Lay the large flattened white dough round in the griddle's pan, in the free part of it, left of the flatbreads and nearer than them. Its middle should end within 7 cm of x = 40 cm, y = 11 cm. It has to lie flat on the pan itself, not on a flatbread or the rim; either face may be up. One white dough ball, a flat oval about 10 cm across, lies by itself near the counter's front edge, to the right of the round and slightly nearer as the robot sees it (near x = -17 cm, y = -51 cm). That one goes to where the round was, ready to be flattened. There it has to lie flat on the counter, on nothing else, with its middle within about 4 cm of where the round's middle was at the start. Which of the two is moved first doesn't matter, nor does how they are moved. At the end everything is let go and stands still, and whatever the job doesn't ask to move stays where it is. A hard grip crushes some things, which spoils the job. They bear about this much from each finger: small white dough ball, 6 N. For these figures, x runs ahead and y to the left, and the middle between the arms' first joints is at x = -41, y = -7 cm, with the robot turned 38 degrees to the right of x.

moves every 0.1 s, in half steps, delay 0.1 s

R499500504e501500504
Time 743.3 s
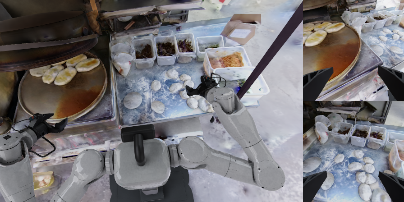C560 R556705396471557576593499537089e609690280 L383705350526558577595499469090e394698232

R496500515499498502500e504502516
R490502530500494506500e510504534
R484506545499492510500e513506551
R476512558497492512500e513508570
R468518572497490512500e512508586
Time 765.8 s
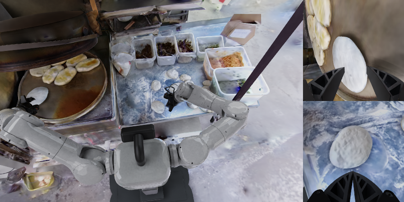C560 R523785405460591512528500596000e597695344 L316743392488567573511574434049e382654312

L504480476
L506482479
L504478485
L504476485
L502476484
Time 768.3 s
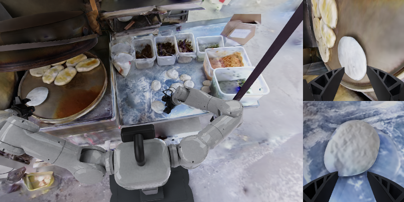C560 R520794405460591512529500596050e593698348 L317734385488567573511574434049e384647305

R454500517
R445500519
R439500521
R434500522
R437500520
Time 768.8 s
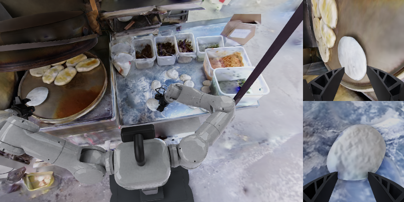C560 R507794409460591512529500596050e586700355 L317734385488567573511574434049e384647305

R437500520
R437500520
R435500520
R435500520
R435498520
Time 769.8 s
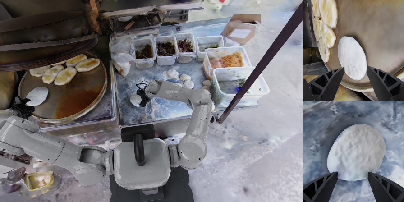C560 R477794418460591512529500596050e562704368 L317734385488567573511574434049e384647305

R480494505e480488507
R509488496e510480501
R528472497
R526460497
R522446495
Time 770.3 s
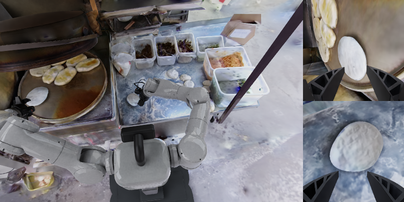C560 R476791418460591512529500596050e560702369 L317734385488567573511574434049e384647305

R520442495
R509462498
R500486500e504484499
Re498490501
hold
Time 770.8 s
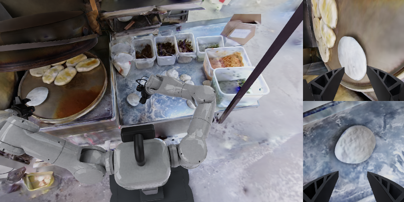C560 R479782418460591512529500596050e565697368 L317734385488567573511574434049e384647305

hold
hold
hold
hold
hold
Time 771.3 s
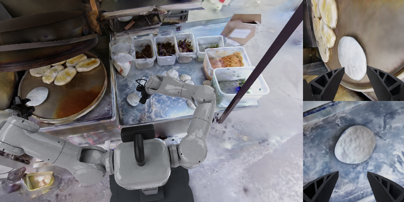C560 R479782418460591512529500596050e565696368 L317734385488567573511574434049e384647305

hold
hold
hold
hold
hold
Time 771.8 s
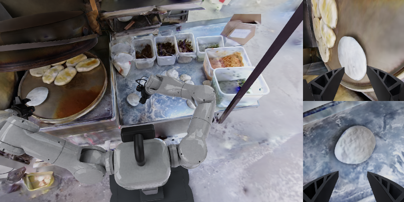C560 R479782418460591512529500596050e565696368 L317734385488567573511574434049e384647305

hold
hold
hold
hold
hold
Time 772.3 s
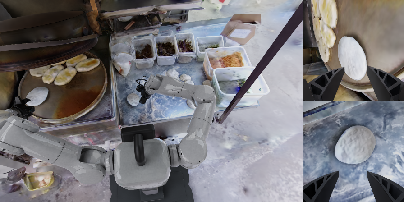C560 R479782418460591512529500596050e565696368 L317734385488567573511574434049e384647305

done
